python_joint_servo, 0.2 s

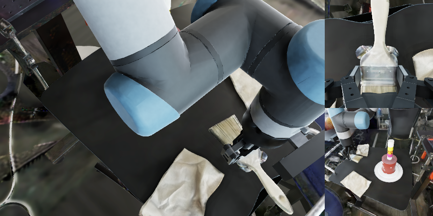R joints -188 -38 86 -138 -90 8, 709 39 53, 0 0 -100, -28 -96 0, 54. Camera 691 -188 541, -30 34 -89, 75 66 0
arm.servo_j([-3.276, -0.659, 1.498, -2.405, -1.573, 0.148])
arm.gripper.move(0.054)

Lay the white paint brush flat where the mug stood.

arm.servo_j([-3.378, -0.786, 1.772, -2.553, -1.574, -0.022])
arm.gripper.move(0.014)
